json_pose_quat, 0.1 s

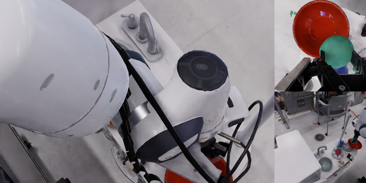R 614 -176 169, 0 -14 -99, -45 88 -13, 50. Camera 418 -250 983, 20 29 -94, 82 -58 0
{"arm": {"position": [0.614, -0.176, 0.169], "rotation": [0.015, 0.233, -0.970, 0.071], "gripper": 0.050}}

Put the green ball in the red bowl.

{"arm": {"position": [0.628, -0.211, 0.122], "rotation": [0.029, 0.245, -0.965, 0.086], "gripper": 0.012}}
